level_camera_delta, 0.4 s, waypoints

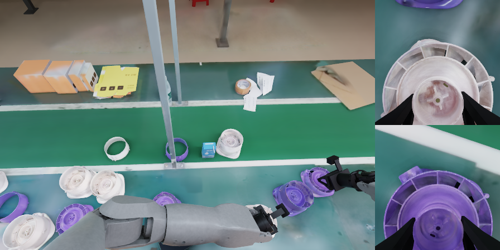R 650 871 301, -15 90 40, 94 0 35, 49. L 309 862 121, 38 91 20, 43 2 -90, 50. Base. Head 0 55. Camera 937, 0 82 58, 100 0 0

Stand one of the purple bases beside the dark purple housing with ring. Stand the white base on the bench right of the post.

R500500500500500500491 L502512495498500500490 B500500500
